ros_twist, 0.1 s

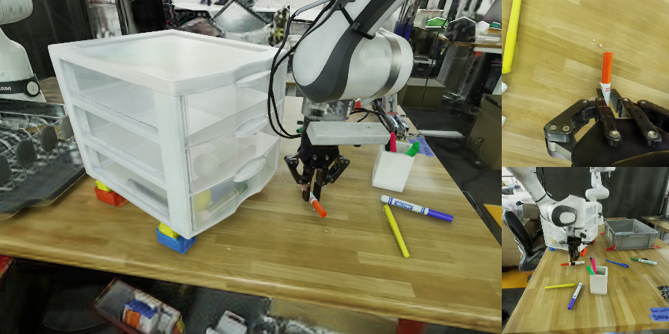R 570 165 29, -13 10 -99, 30 95 6, 14. Camera 182 519 415, 75 -39 -54, -45 -89 3

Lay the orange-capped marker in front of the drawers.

twist: {linear: {x: -0.089, y: 0.102, z: -0.005}, angular: {x: -0.40, y: -0.18, z: -1.43}}
gripper: {position: 0.000}
